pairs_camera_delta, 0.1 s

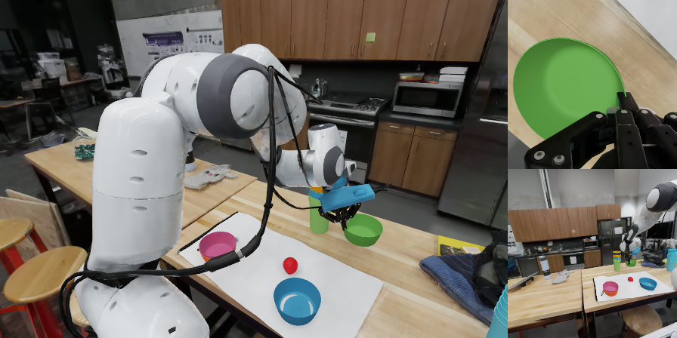R 282 179 852, 31 86 41, -95 28 12, 2. Camera 647, -4 -90 -43

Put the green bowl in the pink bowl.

position x=-1 y=+0 z=+1 rotation rx=+0.2 ry=-0.3 rz=+0.3 grip=-2
